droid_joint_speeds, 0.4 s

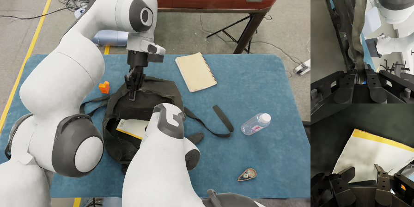R joints 71 28 -37 -137 152 158 25, 453 -5 30, 52 35 -78, -15 93 32, 40. L joints -3 55 -27 -50 9 51 41, 518 69 235, -77 15 -61, -55 33 77, 8. Camera 216 -19 861, 39 1 -92, 1 -100 -1

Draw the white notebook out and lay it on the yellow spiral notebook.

[0.19, 0.12, -0.18, 0.01, 0.10, -0.10, 0.00, 0.53, 0.00, 0.00, 0.00, 0.00, 0.00, 0.00, 0.00, 1.00]
